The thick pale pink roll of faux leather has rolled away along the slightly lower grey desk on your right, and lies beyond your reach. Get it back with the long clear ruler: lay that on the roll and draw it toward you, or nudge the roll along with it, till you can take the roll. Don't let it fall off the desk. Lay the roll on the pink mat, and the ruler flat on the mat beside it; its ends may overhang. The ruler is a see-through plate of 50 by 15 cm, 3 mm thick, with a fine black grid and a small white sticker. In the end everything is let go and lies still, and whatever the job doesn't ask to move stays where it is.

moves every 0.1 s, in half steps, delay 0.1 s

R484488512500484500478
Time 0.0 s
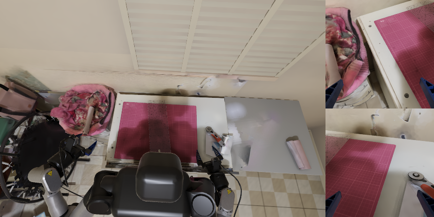C566 R574767297478530593597500523102e561722176 L393739307536558573590498457102e391732206

R467474523500470500478
R464466529500462498487
R464466529500462498500
R464466529500462498500
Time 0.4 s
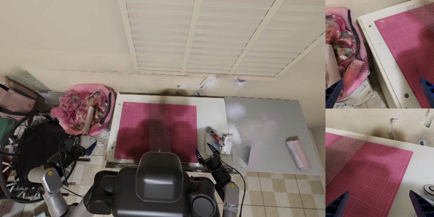C566 R567762301459530586590501543082e573722180 L393739307536558573590498457102e391732206

R462468530500462498500
R464468529500464498500
R464466529500464498500
R464466529500462498500
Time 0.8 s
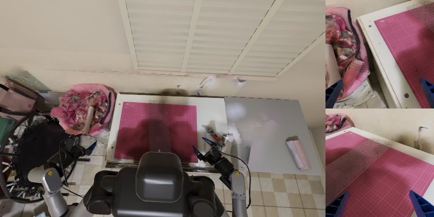C566 R559755306438531572576501565082e590722191 L393739307536558573590498457102e391732206

R464466531500462498500
R464466531500462500500
R462466530500462500500
R462468532500464498500
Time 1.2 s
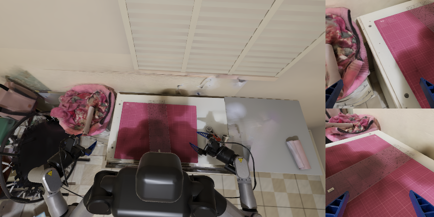C566 R552749311421531553556502583082e604721208 L393739307536558573590498457102e391732206

R462468532500464498500
R464466529500462500500
R464466531500462500500
R464466533502464500500
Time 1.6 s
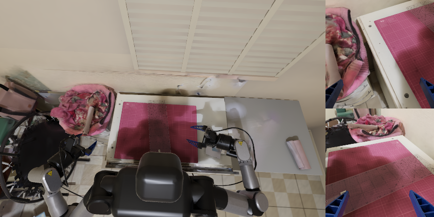C566 R544742316410532530532503595082e611719229 L393739307536558573590498457102e391732206

R462464532502464500500
R477476521502478500500e500480573
R492490511502494500500e502482528
hold
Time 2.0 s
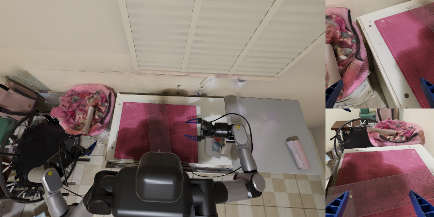C566 R538737321406531512514502599082e612717247 L393739307536558573590498457102e391732206

hold
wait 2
R498506502e499502506
R492518513496500499500e492512517
R480536527492500497500e481528535
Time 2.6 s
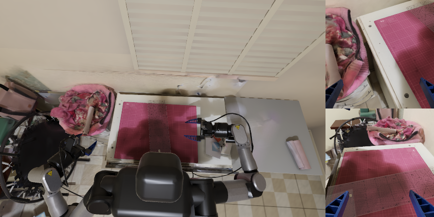C566 R538739321406533512514503599082e611717249 L393739307536558573590498457102e391732206

R461552540490500497500e469542551
R440564547487498496500e457550567
R416574550485494492500e441550583
R392580548484490486500e427544597
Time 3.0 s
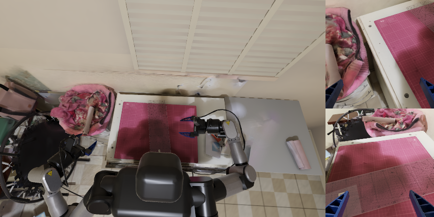C566 R530751329408538509514510598082e604724259 L393739307536558573590498457102e391732206

R370582541485484480500e410532606
R357580533486480474500e397518612
R352576523491478465500e384502609
R357570514498476458500e377486600
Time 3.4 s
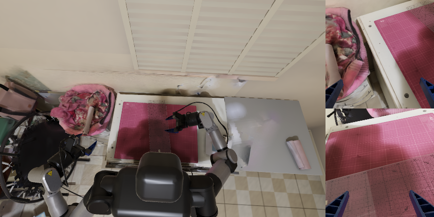C566 R506770337417555496508519598082e586730279 L393739307536558573590498457102e391732206

R368560509506476455500e373472589
R388550510511478452500e375462574
R411538513518480453500e381458557
R432526516520482457500e393456542
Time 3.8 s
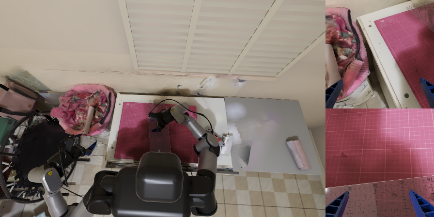C566 R483783340441580489499514599082e563725295 L393739307536558573590498457102e391732206

R448514518519486465500e411460527
R464506517518490473500e434470516
R481502511512496484500e461482508
R490500501503498493500e484492502
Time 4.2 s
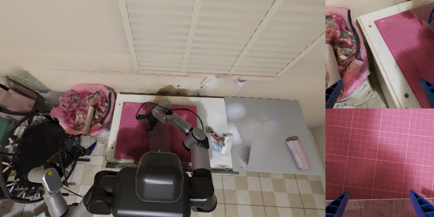C566 R474787344461592496493502600082e547718301 L393739307536558573590498457102e391732206

hold
hold
hold
hold
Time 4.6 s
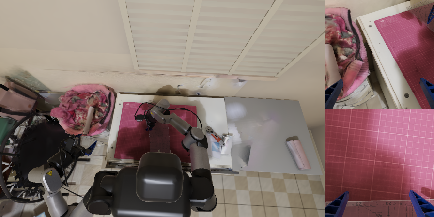C566 R474787344463593497493501600081e545717301 L393739307536558573590498457102e391732206

hold
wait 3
R500504500
R500506498
R500508498
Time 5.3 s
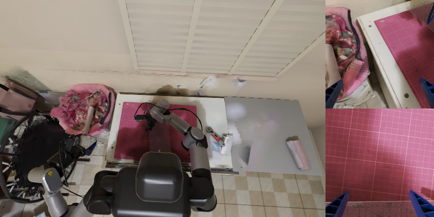C566 R474787344463593496492501600081e545717301 L393739307536558573590498457102e391732206

R500510498e509484507
R498510498e509480507
R511508508
R507508505
